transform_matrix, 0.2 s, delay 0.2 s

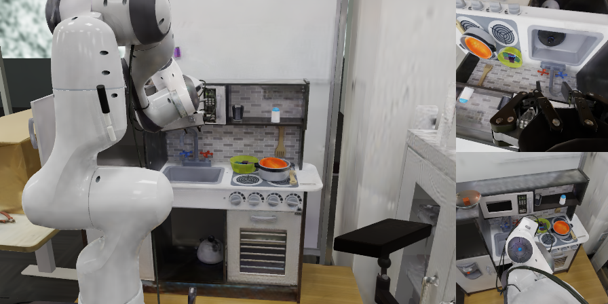R 672 -60 226, 69 -12 -72, 2 99 -16, 43. Camera -571 -264 537, 95 6 -30, 6 -100 0
matrix: -0.726 0.016 0.687 0.672 -0.096 0.988 -0.124 -0.060 -0.681 -0.156 -0.716 0.226; gripper: 0.043

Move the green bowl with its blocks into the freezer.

matrix: -0.697 -0.059 0.715 0.746 -0.177 0.980 -0.092 -0.134 -0.695 -0.190 -0.693 0.163; gripper: 0.034
